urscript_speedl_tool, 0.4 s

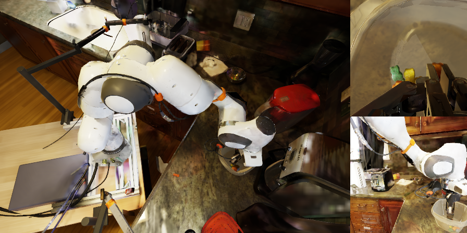R 292 830 265, 0 100 0, 71 0 71, 11. Camera 1067, 0 85 52, 100 0 0

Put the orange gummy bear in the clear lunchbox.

speedl(in_tool([0.003, 0.000, -0.002, 0.00, 0.00, 0.00]), a=5)
rq_move(245)
